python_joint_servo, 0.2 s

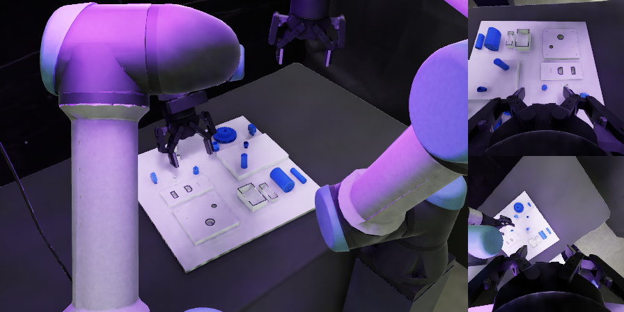R joints -204 -117 116 -90 -89 19, 330 -248 321, 2 1 -100, -68 -73 -2, 85. L joints -220 -51 84 -98 -105 150, 497 -74 45, -47 6 -88, 13 99 0, 85. Camera -272 427 835, 59 -48 -65, -63 -77 0
right.servo_j([-3.565, -2.050, 2.030, -1.567, -1.553, 0.324])
right.gripper.move(0.085)
left.servo_j([-3.839, -0.896, 1.464, -1.709, -1.828, 2.626])
left.gripper.move(0.085)

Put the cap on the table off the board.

left.servo_j([-3.840, -0.893, 1.464, -1.705, -1.829, 2.627])
